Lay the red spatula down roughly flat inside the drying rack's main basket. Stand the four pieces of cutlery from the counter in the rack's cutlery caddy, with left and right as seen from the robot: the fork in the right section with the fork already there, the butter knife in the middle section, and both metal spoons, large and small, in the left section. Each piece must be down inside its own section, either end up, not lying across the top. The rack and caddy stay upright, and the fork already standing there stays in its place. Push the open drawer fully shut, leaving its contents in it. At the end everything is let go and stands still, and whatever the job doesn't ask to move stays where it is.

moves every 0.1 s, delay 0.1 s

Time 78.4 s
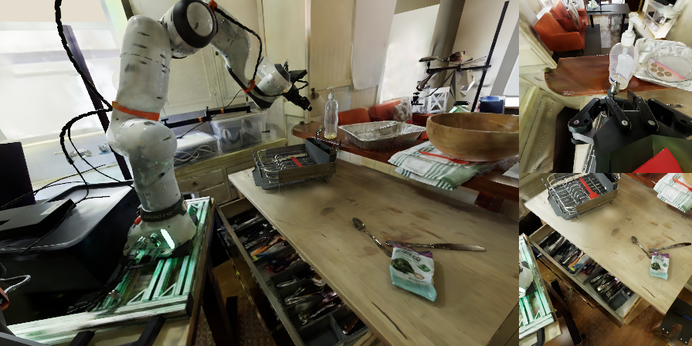C526 R562546517567566534541505409038e453468411

hold
R513505480501507502500e502499497
R546518426502524508500e509499489
R580538347503549515500e518498478
R567533365502542513500e515498480
R563545311504557516500e519497470
R531534368504541512500e510496479
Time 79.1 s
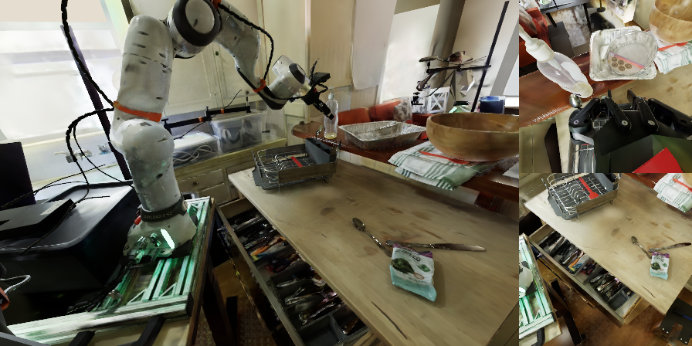C526 R585554480568573507501509400038e457469407

R517545315506559516500e512495470
R501533369505544512500e506495478
R483542322506559515500e508494469
R479529376505543511500e504494477
R459533350506554513500e504494471
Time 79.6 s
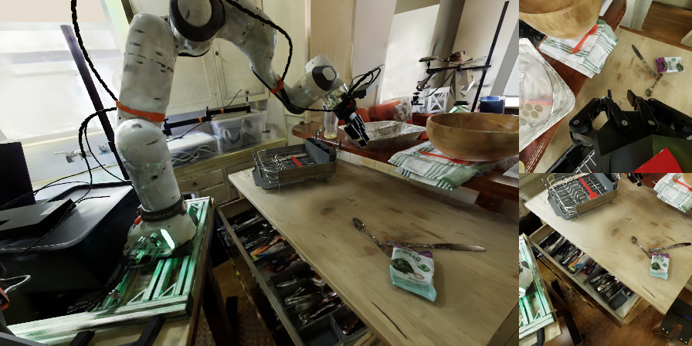C526 R595569417546584471437508423038e464469398

R463522401505538509500e500494479
R450523397505542510500e500493477
R452518421504535508500e498493481
R462511450503524506500e496494487
R475504478502512503500
